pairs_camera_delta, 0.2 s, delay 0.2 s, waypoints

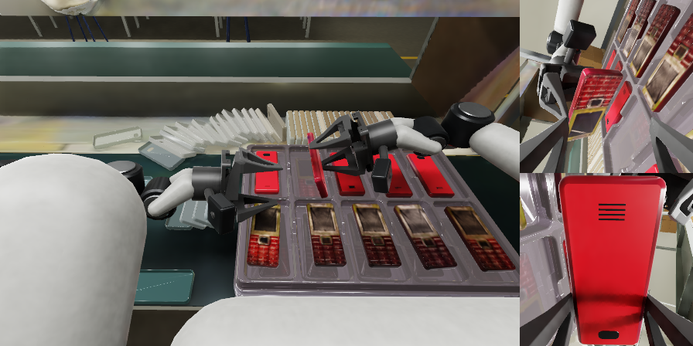R 115 -34 499, -92 27 30, -40 -64 -65, 55. L 23 21 445, 98 3 17, -10 91 41, 65. Base. Camera 500, 0 -70 -72

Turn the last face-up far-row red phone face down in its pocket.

R: position x=+4 y=-11 z=+35 rotation rx=-0.9 ry=+25.0 rz=-23.9 grip=-11 | L: position x=-106 y=+53 z=-8 rotation rx=-26.1 ry=-15.1 rz=-0.2 grip=+1
